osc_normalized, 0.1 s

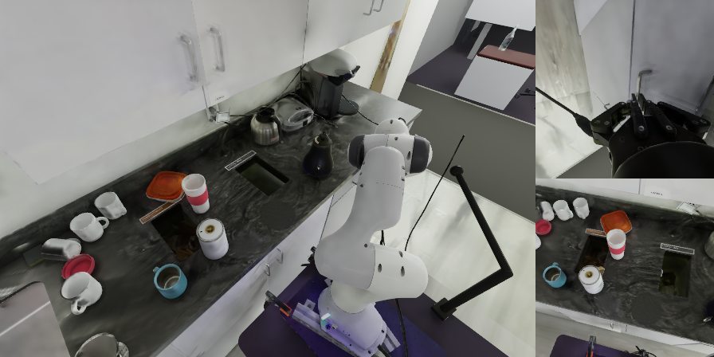R 285 -651 -131, 59 -7 -80, 81 3 59, 13. Camera -20 357 862, 49 -47 -73, -69 -72 0

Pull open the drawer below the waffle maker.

[-0.050, -0.001, 0.000, -0.002, 0.015, 0.004, 0.99]
